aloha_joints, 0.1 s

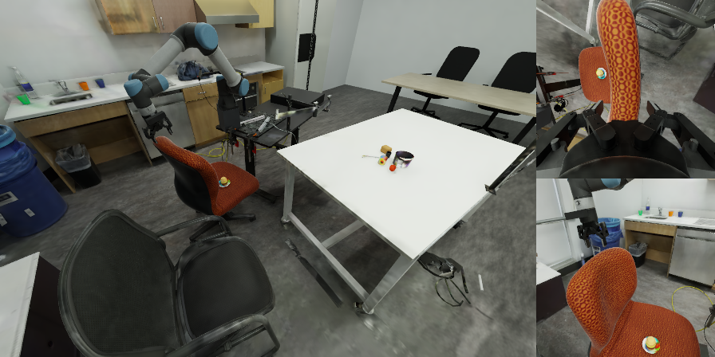R joints -244 -50 77 -107 -89 -82, 427 -546 1006, -6 16 -98, 31 -93 -17, 85. Camera 1599 -573 1545, -66 40 -63, 52 86 0
[-4.250, -0.865, 1.337, -1.868, -1.551, -1.436, 1.00]

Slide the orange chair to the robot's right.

[-4.247, -0.844, 1.376, -1.927, -1.550, -1.431, 1.00]
